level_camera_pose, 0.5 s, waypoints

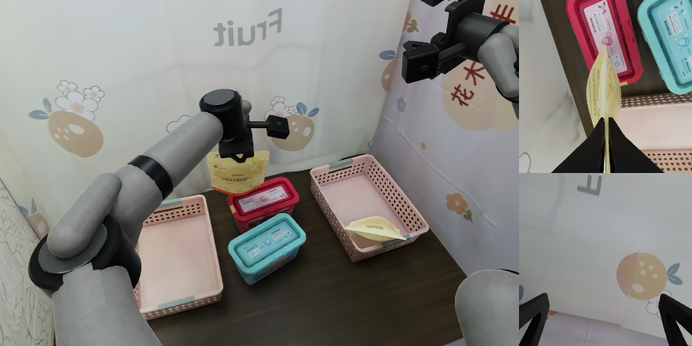R 245 243 547, -52 13 85, -26 -97 -1, 89. L -42 546 532, 9 98 15, 8 15 -99, 3. Camera 831, 0 75 67, 100 0 0
R561561387448513585474403499089 L490636383509598515508515401003

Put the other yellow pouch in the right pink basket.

R561561387448513585474403499090 L560634377523587544484548413000
